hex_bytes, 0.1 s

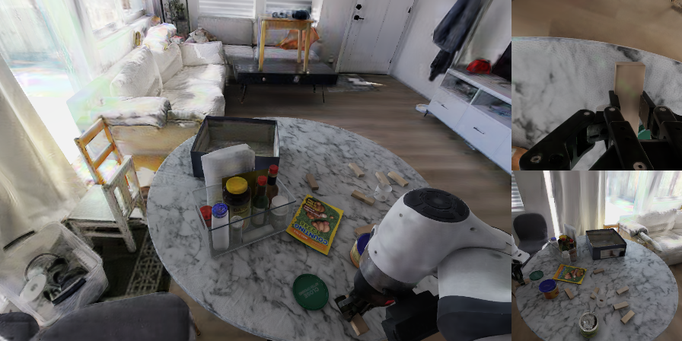R 245 564 224, -1 100 -1, -95 -1 -32, 24. Camera 604, 4 63 78, 100 -6 0

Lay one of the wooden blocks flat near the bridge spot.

7AE77777A7FD7FE851FFF
